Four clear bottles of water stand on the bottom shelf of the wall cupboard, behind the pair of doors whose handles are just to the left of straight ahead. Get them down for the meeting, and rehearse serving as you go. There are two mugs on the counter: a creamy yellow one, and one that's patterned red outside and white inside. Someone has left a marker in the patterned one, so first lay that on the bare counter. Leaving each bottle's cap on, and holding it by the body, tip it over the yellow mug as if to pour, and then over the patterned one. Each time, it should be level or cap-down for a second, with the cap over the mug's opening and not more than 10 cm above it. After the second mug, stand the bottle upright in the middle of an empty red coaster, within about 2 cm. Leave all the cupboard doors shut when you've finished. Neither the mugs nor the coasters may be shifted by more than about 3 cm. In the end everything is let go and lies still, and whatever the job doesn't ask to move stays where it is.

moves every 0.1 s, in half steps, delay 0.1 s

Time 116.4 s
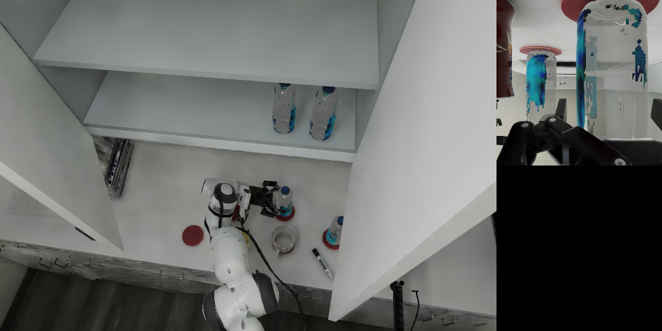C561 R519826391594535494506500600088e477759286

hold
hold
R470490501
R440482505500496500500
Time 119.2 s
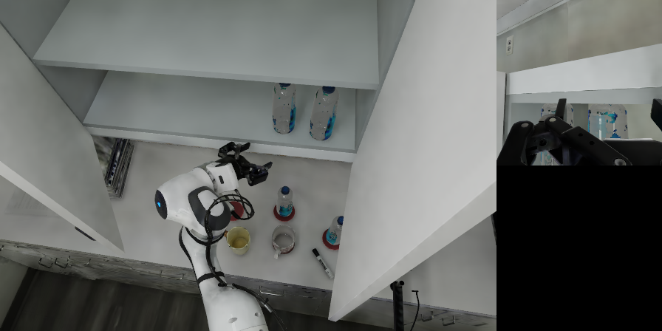C561 R496712382564541565429499571088e494704228

R530342543510456490500
R520382535508468492500
R509426524504482494500
R495464518500490494500
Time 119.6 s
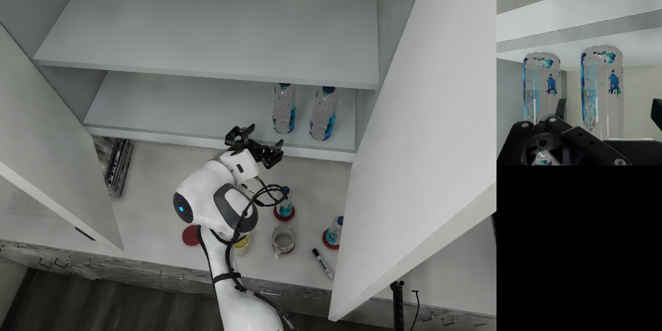C561 R502693385553535578418498557088e497703224

R487482519498494496500
R487486517498494496500
R489486517498496496500
R491486516
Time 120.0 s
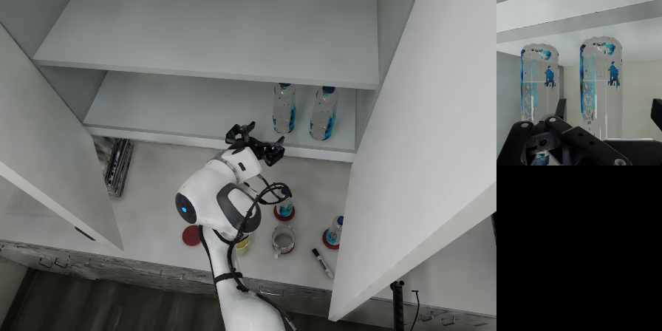C561 R501691386551534579416499555088e497703224

R495488514
R496494510
R498498504
hold
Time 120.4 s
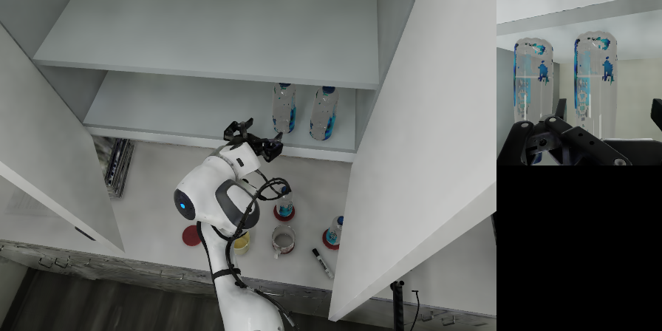C561 R500689388550534579416500554088e497703226

R502500496
R504500494
R504500494
R504502494
R504502494
R504502494
R504502494
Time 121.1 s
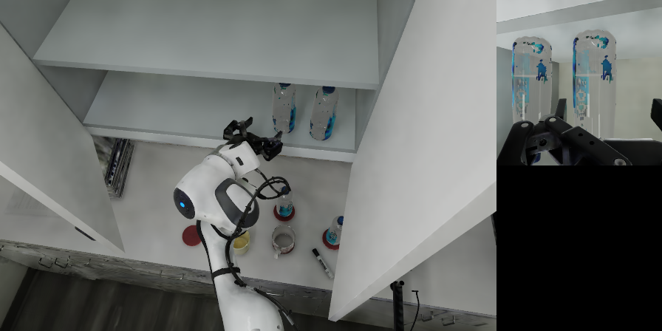C561 R500689388551534579416500554088e496703227

R502502494
R502502494
R500502496
R500502496
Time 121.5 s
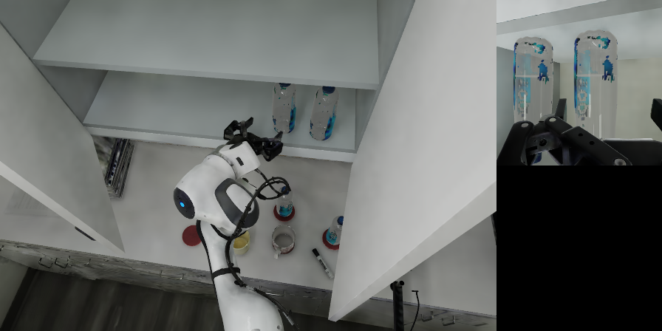C561 R500689388551534579416500554088e496703227

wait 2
R517504517
R534504537
R547504562
R550500580
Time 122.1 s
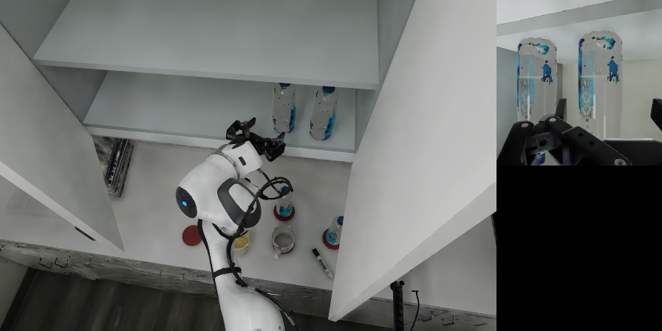C561 R503690388552535578416500555088e497704228

R540494586
R532490585
R522486579
R517484571504496498500
